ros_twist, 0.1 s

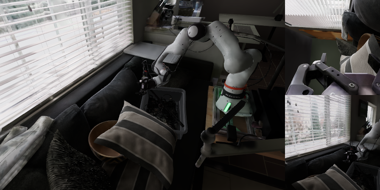R 630 88 374, 43 89 14, 9 11 -99, 88. Camera 219 1042 1080, 29 -75 -59, -93 -36 0

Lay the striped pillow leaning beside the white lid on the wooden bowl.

twist: {linear: {x: -0.113, y: -0.009, z: 0.073}, angular: {x: -0.57, y: -1.18, z: 1.11}}
gripper: {position: 0.087}
